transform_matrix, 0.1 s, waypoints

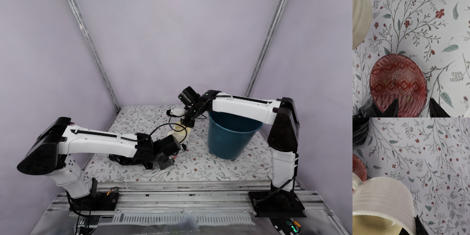R 328 -13 193, 41 37 -83, 91 -23 35, 7. L 173 64 96, 47 -22 -85, -85 -39 -37, 37. Camera -168 1 650, 76 3 -64, 1 -100 -4
right matrix: 0.058 0.910 0.410 0.328 0.899 -0.226 0.374 -0.013 0.433 0.347 -0.832 0.193; gripper: 0.007
left matrix: 0.251 -0.845 0.472 0.173 -0.896 -0.387 -0.217 0.064 0.366 -0.369 -0.854 0.096; gripper: 0.037

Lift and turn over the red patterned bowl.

right matrix: 0.056 0.909 0.412 0.328 0.898 -0.227 0.377 -0.013 0.437 0.349 -0.829 0.193; gripper: 0.000
left matrix: 0.241 -0.857 0.455 0.169 -0.914 -0.358 -0.191 0.067 0.327 -0.370 -0.870 0.086; gripper: 0.038
